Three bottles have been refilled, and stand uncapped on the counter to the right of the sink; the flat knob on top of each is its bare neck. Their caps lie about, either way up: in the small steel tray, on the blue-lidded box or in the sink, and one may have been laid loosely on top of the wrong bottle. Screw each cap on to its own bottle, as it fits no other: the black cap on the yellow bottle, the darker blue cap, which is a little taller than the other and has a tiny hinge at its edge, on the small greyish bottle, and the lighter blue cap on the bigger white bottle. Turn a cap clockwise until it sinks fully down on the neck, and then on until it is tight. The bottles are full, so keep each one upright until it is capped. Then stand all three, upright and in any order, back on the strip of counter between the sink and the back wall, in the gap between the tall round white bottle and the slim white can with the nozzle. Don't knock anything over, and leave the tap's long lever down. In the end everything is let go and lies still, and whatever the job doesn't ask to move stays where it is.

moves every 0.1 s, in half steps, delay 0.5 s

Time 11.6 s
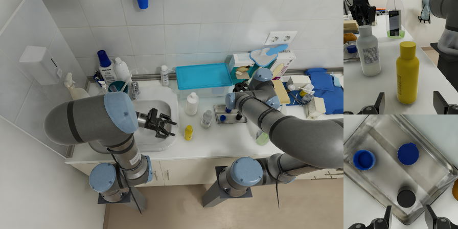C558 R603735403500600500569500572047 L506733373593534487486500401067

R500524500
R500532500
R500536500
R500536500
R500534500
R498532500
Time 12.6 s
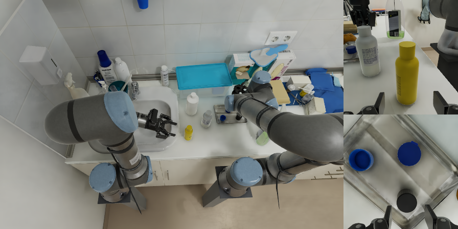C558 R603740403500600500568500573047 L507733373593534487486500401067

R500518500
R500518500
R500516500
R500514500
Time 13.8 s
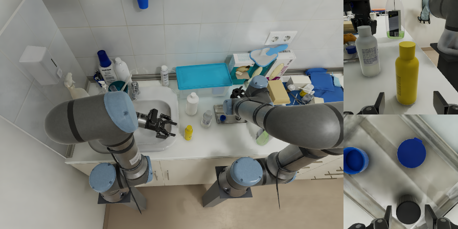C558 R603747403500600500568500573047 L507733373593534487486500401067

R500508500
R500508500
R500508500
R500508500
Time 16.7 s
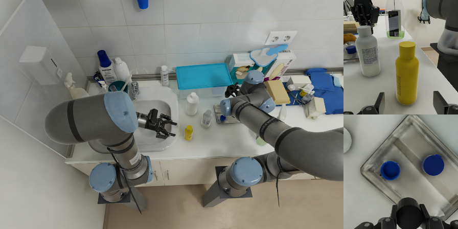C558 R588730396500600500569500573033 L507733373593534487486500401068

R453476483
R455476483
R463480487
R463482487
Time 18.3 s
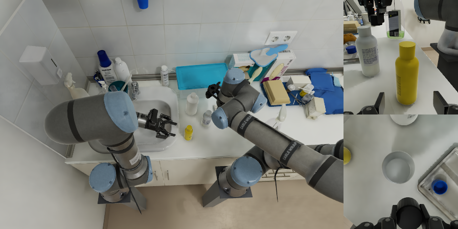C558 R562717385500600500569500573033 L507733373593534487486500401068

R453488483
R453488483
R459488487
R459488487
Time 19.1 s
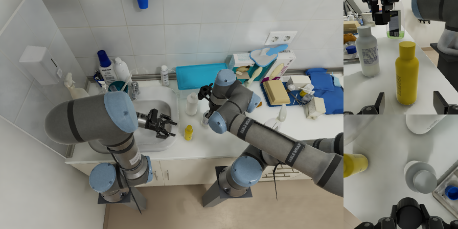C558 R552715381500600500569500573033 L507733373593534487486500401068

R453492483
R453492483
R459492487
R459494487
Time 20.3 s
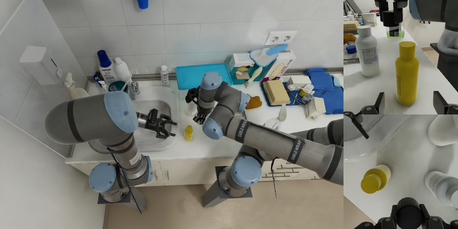C558 R537713376500600500569500573033 L507733373593534487486500401068

R473496492
R475496494
R477496494
R478496496
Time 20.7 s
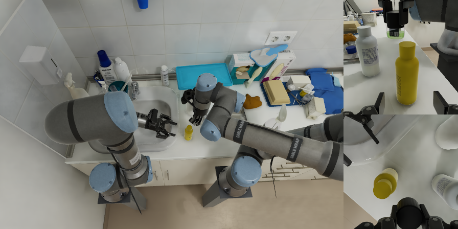C558 R533713374500600500569500573033 L507733373593534487486500401068

R480496495
R480496495
R482496495
R484496495
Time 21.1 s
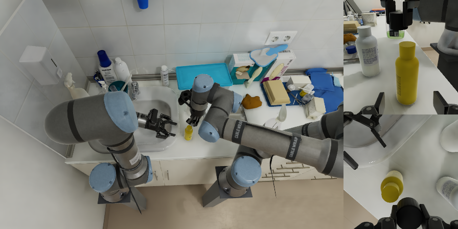C558 R530713373500600500569500573033 L507733373593534487486500401068

R486496497
R486496497
R488496497
R488496497
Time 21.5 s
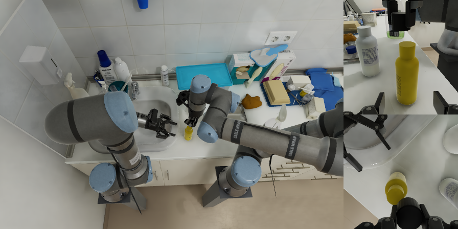C558 R527713372500600500569500573033 L507733373593534487486500401068

R488496499
R488498499
R488498499
R490498499
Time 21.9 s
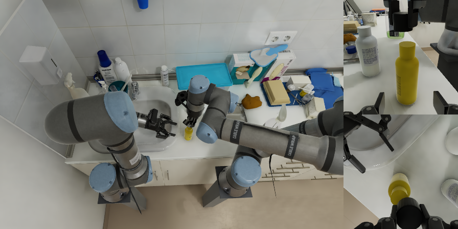C558 R526713372500600500569500573033 L507733373593534487486500401068

R490496499
R490496499
R490496497
R490496497
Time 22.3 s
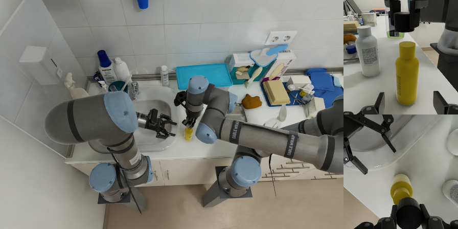C558 R525713371500600500569500573033 L507733373593534487486500401068

R490496499
R492496499
R494498500
R496498500
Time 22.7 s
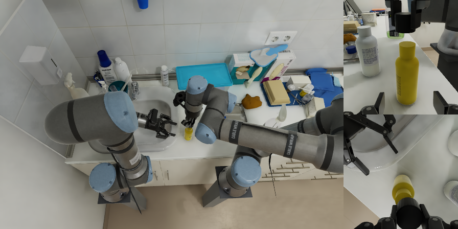C558 R524713371500600500569500573033 L507733373593534487486500401068

R496498500
R496498500
hold
hold
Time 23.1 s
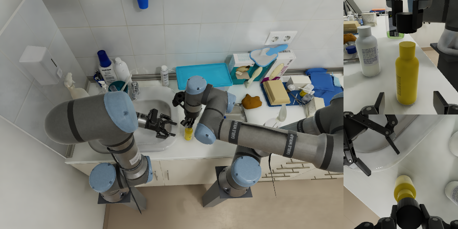C558 R523713371500600500569500573033 L507733373593534487486500401068

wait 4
L512504499
L522508496
L534512496
L542516493
L545516491
L547518491
L545516491
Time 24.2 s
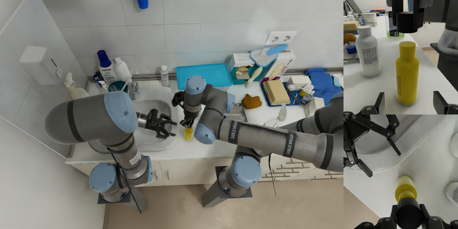C558 R523713371500600500568500573033 L507733373593534487486500401068

L541516491
L539514491
L537514491
L535512491
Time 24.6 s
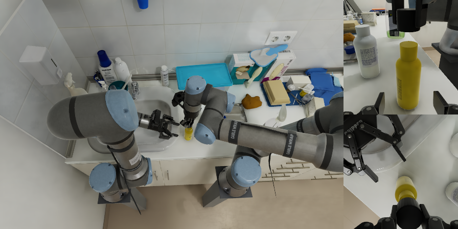C558 R523713371500600500568500573033 L512735373593534487486500401068

L532512494
L530510494
L526510494
L524508494
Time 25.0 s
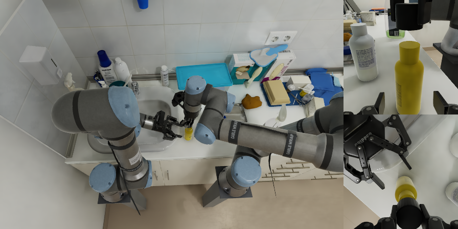C558 R523713371500600500568500573033 L517736372593534487486500401068

L522508494
L520508495
L518508495
L516506495
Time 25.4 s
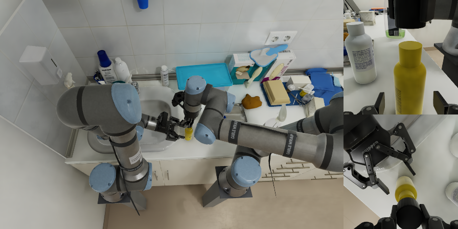C558 R523713371500600500568500573033 L521738371593534487486500401068

L516506495
L514504495
L512504495
L512504497
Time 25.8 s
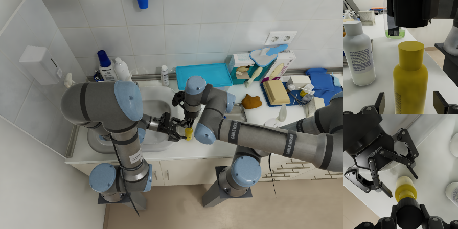C558 R523713371500600500568500573033 L523739371593534487486500401068

L510504497
L510504497
L510504497
L510504497
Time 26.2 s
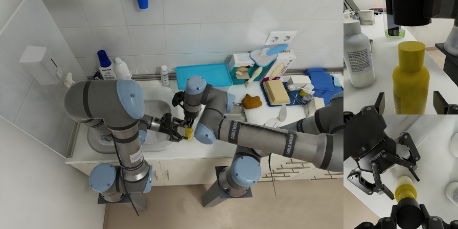C558 R523713371500600500568500573033 L525739371593534487486500401068

L510504497
L508504497
L508504497
L508504497
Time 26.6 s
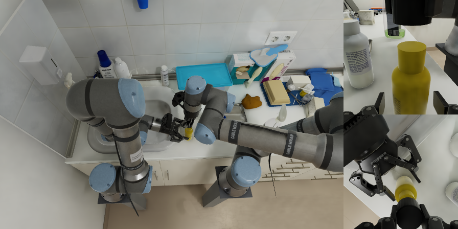C558 R523713371500600500568500573033 L526740371593534487486500401068

L508504497
L508502497
L506502498
L504502498
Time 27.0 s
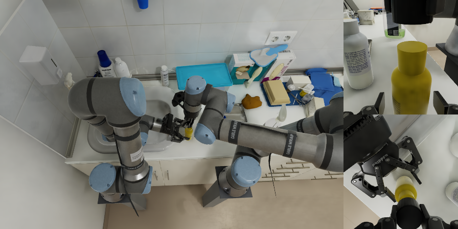C558 R523713371500600500568500573033 L527740370593534487486500401068

hold
hold
hold
L502500500500502500460
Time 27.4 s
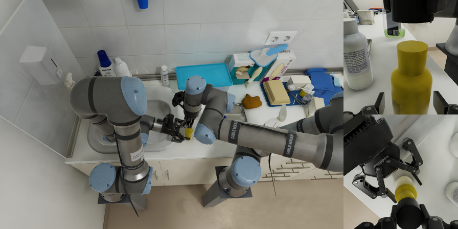C558 R523713371500600500568500573033 L527740370593534487486500401068

L502500500500502500460
L502500500500500500460
hold
L500498500500500500460
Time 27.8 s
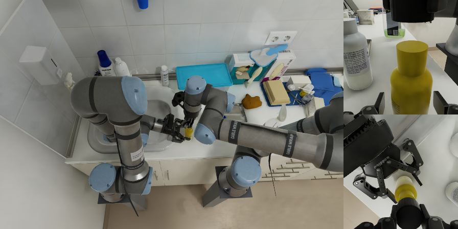C558 R523713371500600500568500573033 L528740370593534487486500401068

L500500500500500500460
L500500500500500500460
L498500500500500500460
hold
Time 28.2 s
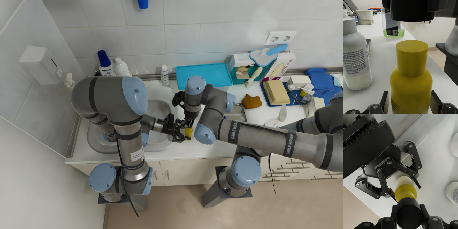C558 R523713371500600500568500573033 L528740370593534487486500401046

R502506500
R504514500
R504516500
R504518500
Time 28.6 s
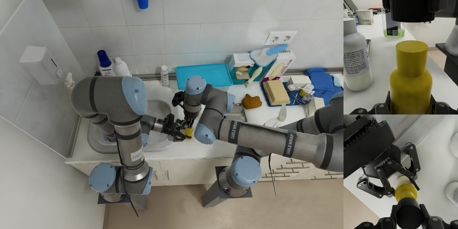C558 R523713371500600500568500573033 L528740370593534487486500401046

R502520500
R502520500
R500520500
R500520500
R500520500
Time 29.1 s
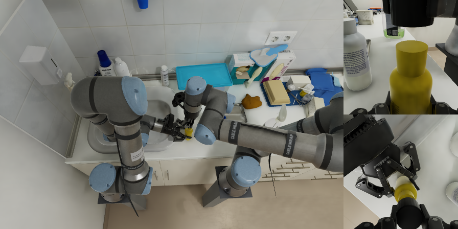C558 R523714371500600500568500573033 L528740370593534487486500401046

R500514500
R500514500
R500512500
R500512500
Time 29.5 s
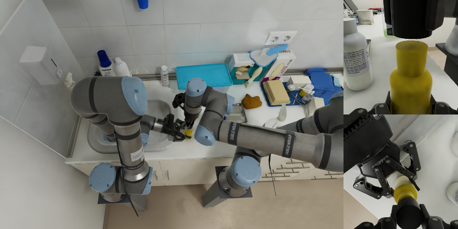C558 R523716371500600500568500573033 L528740370593534487486500401046

R500512500
R500510500
R500510500
R500508500
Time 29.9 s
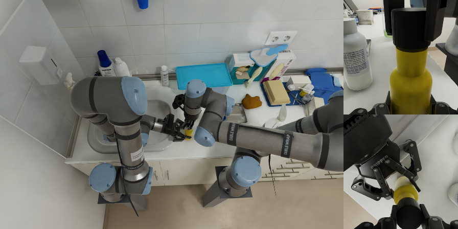C558 R523718371500600500568500573033 L528740370593534487486500401046

R500510500
R500510500
R500510500
R500510500
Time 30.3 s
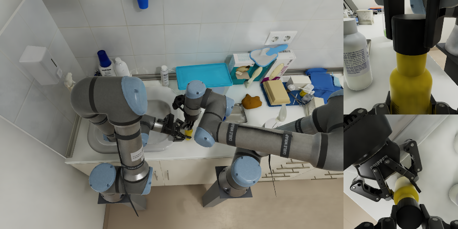C558 R523719371500600500568500573033 L528740370593534487486500401046

R500508500
R500508500
R500508500
R500510500
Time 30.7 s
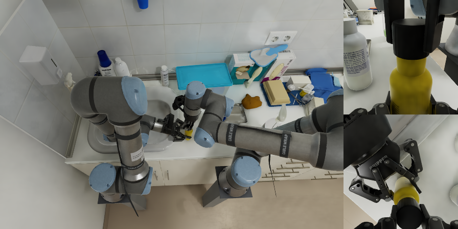C558 R523720371500600500568500573033 L528740370593534487486500401046

R500508500
R500506500
hold
hold
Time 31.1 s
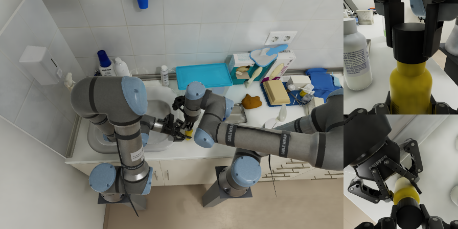C558 R523721371500600500568500573033 L528740370593534487486500401046

hold
hold
hold
hold
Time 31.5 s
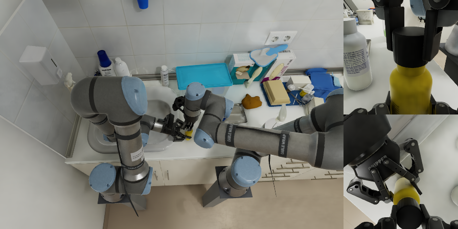C558 R523722371500600500568500573033 L528740370593534487486500401046

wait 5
R500504500
R500506500
R500506500
R500506500
R500504500500502500490
R500504500500504500490
R500504500500508500490
R500504500500512500490
R500502500500518500490
R500502500500522500490
